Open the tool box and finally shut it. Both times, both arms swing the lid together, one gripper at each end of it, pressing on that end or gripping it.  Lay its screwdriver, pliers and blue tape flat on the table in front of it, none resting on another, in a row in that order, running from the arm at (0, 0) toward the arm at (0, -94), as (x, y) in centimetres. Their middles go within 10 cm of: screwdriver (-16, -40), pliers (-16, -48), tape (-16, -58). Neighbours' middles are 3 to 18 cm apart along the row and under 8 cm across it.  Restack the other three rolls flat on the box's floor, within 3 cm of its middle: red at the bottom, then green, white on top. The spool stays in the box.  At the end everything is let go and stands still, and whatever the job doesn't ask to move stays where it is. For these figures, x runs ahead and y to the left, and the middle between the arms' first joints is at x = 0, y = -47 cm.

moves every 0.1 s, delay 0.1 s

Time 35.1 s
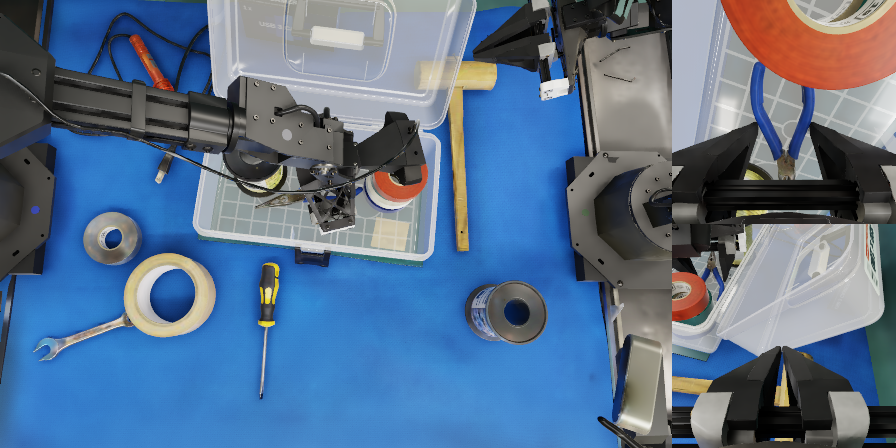C579 R552634332410542494488490599000 L506665295502600506524506403043

L501439498
L505431498500500496490
L506431498500501495490
L506452498500501496490
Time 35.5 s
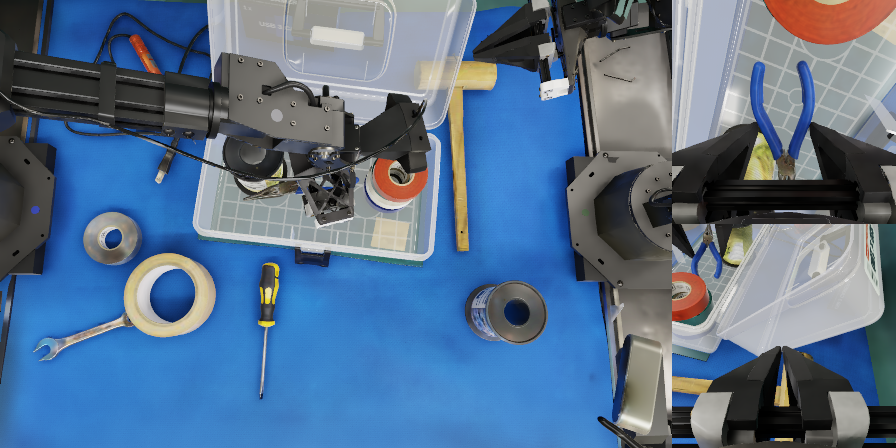C579 R552634332410542494488490599000 L503653295498600506525507403043

L506469498500501496490
L505481497500501496490
L505483497500501496490
L505484497500501496490
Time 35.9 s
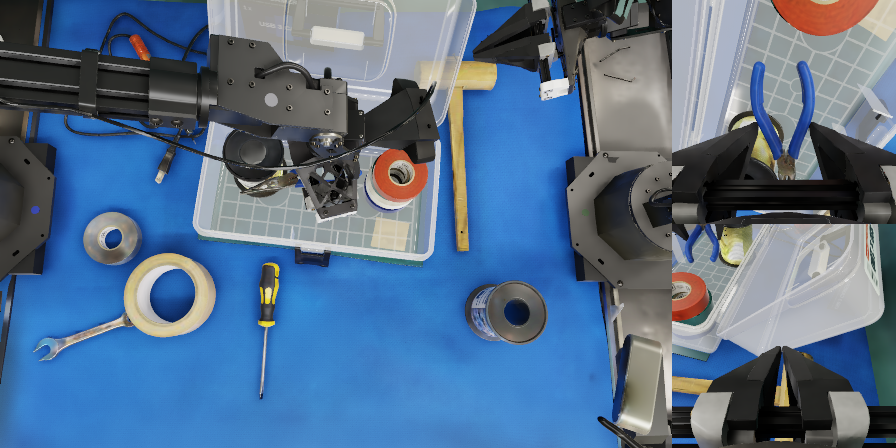C579 R552634332410542494488490599000 L503645295497600507525507403043

L505483497500501495490
L504487497500501496490
L503492497
L502496499
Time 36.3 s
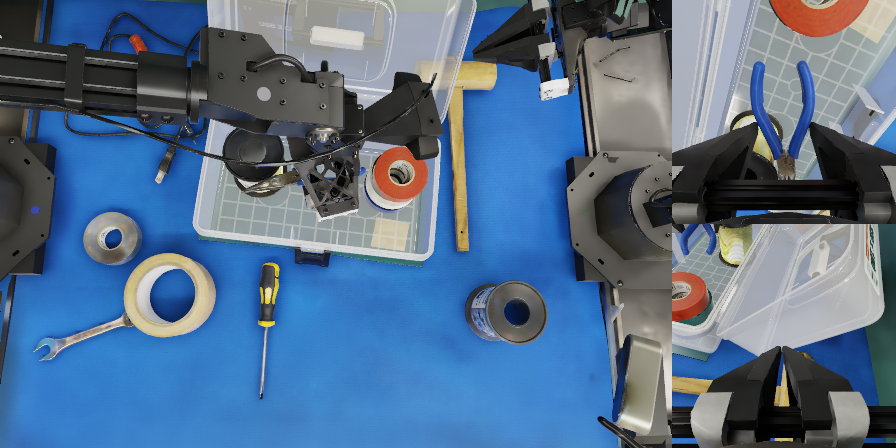C579 R552634332410542494488490599000 L504642295501600507525506403043

hold
hold
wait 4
R501496498500501493514 L500499488500506500490
R502492495500502485507 L500497476500513500490
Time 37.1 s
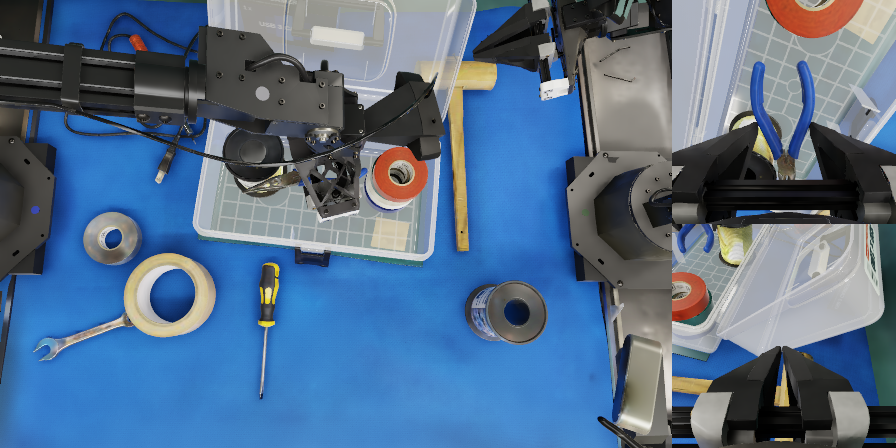C579 R553634332410543494489491599002 L505641294502600507524506403043

R501491490501501482505 L500496462499518500490
R501492485503500481500 L499497456500520501490
R501495489503500486500 L498498467500515501490
R502497484503500486505 L499498468500516500490
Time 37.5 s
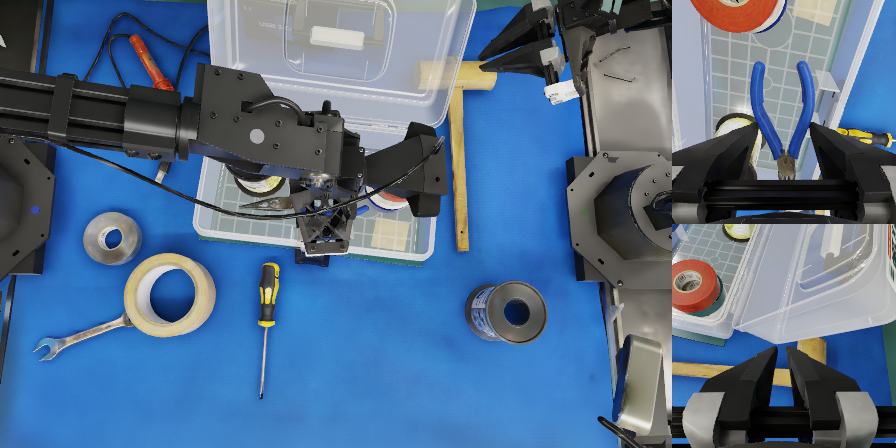C579 R554633328421561495490495599007 L505640282503600506503506400043

R504500478502501484505 L500498466500518500490
R502500482503500488500 L500498477500513500490
R502502483503499487500 L500499473500514500490
R504504482501502484500 L500501471500518501490
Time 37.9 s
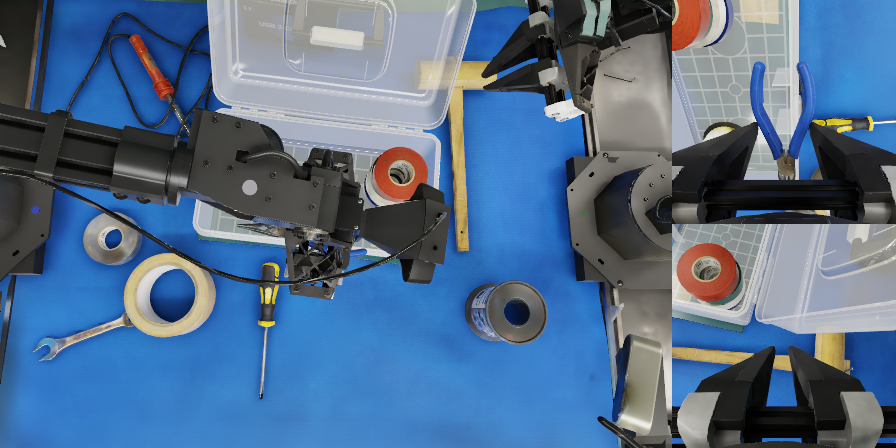C579 R555633321432574496490496599011 L505639272504600505483506402043

R500504478502501481508 L500502468500521501490
R496502479504500480508 L500504464500522501490
R491501479504499481510 L499508466500522502490
R486500479504499483506 L499512469501522503490
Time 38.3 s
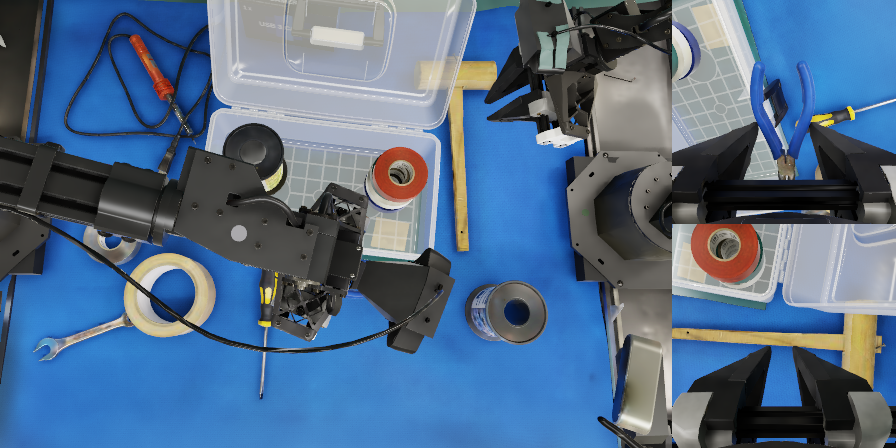C579 R556635312452588497493500600019 L505636261508600503458506409043

R479502477503499484511 L499515476501520503490
R472502476503499486508 L499516480501517503490
R470501477503499488505 L500516484501515503490
R468501478503499489509 L500516486501514503490
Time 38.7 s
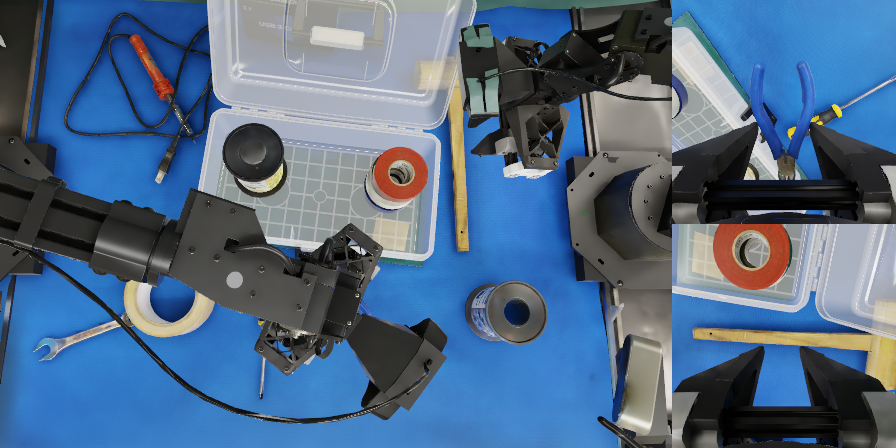C579 R550637302471596498495500600030 L505636252508600502437507422043

R465501479503499488508 L500516486500515503490
R463501479502499488505 L500516487500515503490
R462500479502500488508 L500519486500515503490
R461500479502500489507 L500521485501515503490
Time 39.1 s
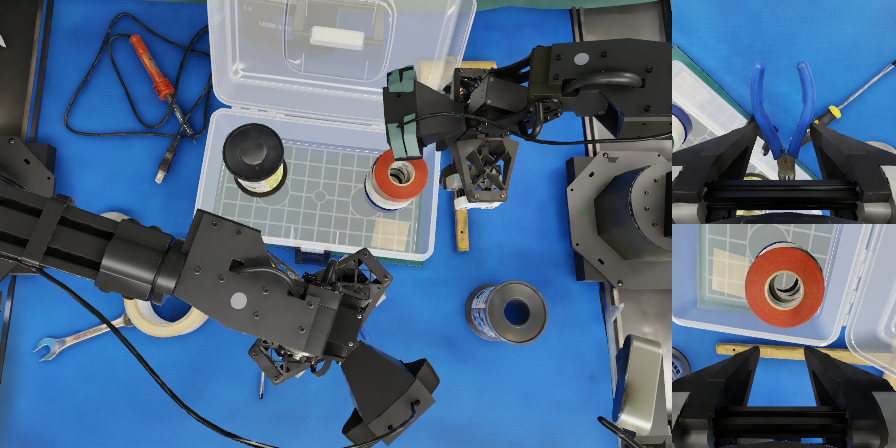C579 R539639294488599499495500600039 L505637248508600500424506436043

R467499482502500491500 L500520486501513503490
R478505489501499496500 L500524483501516503490
R487511497 L501529481501519503490
R492508501 L500533481500521503490
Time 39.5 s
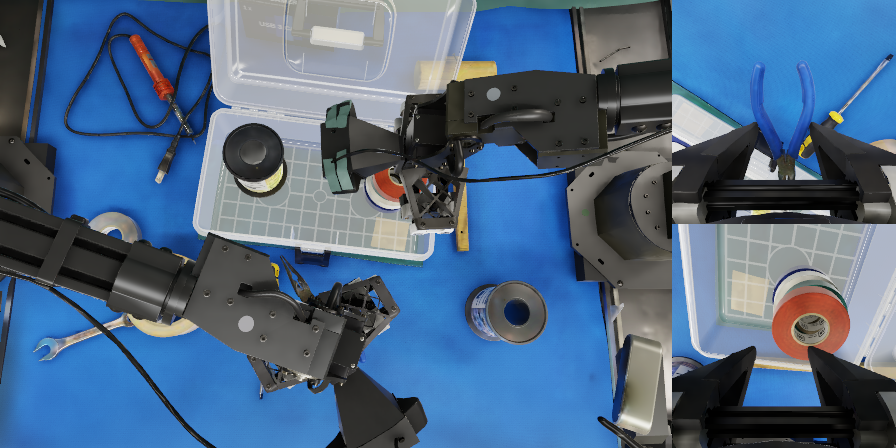C579 R531642288501600500496500600044 L506641243508600500412507452043

R494502502 L499536482500522503490
R496499502 L499540486500522502490
R496498501 L498543490501521503490
R497498502 L496535495501513503490
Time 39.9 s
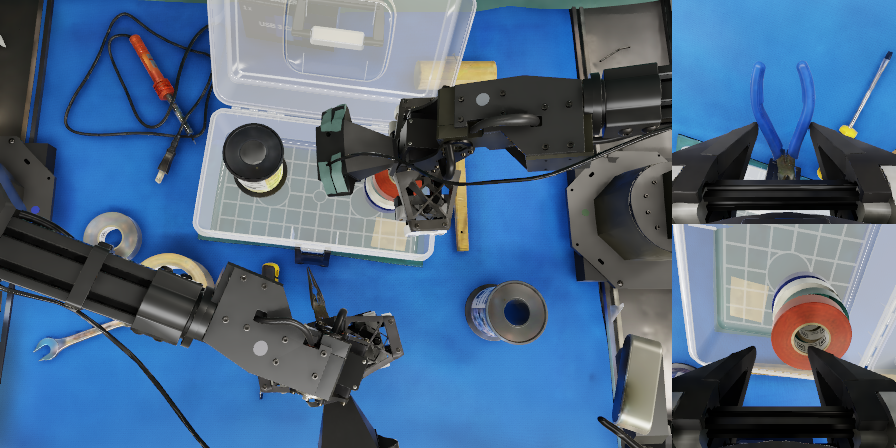C579 R530644288500600500496500600044 L507648237508600497402508479043

R496498502 L494534498501511504490
R497498502 L494534499501511504490
R498498501 L493535500501511505490
R498498501 L492533501501509505490
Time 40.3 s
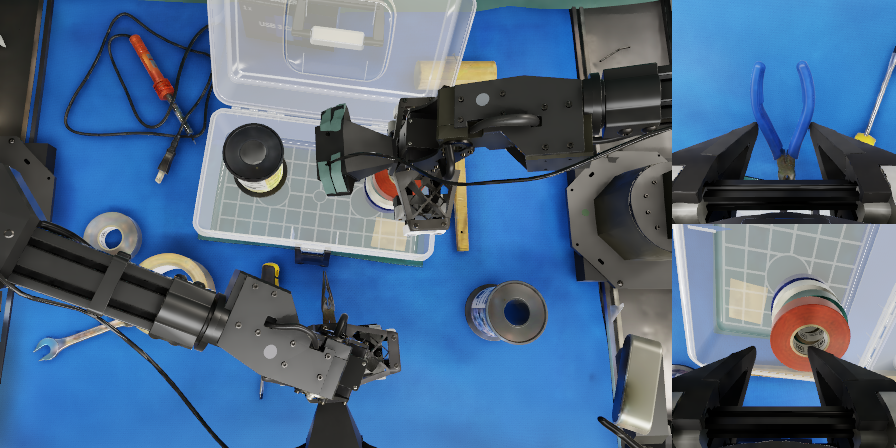C579 R530644289499600500495500600044 L507655236508600496400508495043

R499499500 L493526501501505504490
R498498500 L493524502501502504490
R499498500 L493525502501501504490
R499498500 L493525502501500505490
